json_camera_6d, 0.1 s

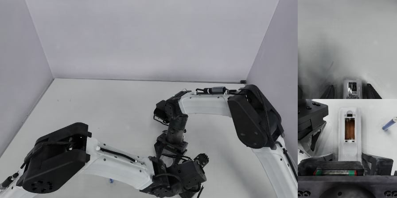R 68 232 735, -22 94 27, -86 -31 40, 64. L 141 281 681, 48 27 84, 63 56 -54, 41. Camera 671, 2 -76 -66
{"right": {"position": [0.068, 0.232, 0.735], "rotation": [-0.461, 0.146, -0.875, -0.861, -0.313, 0.401], "gripper": 0.064}, "left": {"position": [0.141, 0.281, 0.681], "rotation": [0.615, -0.783, -0.095, 0.628, 0.559, -0.541], "gripper": 0.041}}

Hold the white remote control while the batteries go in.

{"right": {"position": [0.060, 0.230, 0.736], "rotation": [-0.449, 0.151, -0.881, -0.861, -0.336, 0.381], "gripper": 0.064}, "left": {"position": [0.141, 0.256, 0.656], "rotation": [0.617, -0.781, -0.098, 0.620, 0.558, -0.552], "gripper": 0.042}}
